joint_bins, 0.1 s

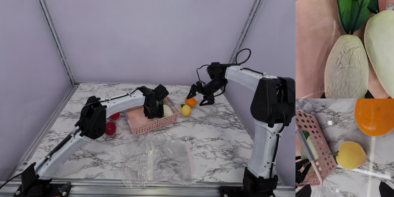R joints 7 117 102 -61 -27 15, 430 -270 126, 15 47 -87, -4 -88 -48, 92. L joints -51 154 143 -56 -5 -48, 394 -60 27, 32 -25 -91, -7 -97 24, 37. Camera -174 3 648, 76 -1 -65, 1 -100 2

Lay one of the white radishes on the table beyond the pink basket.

128 128 128 128 128 128 255 129 118 120 135 128 129 90
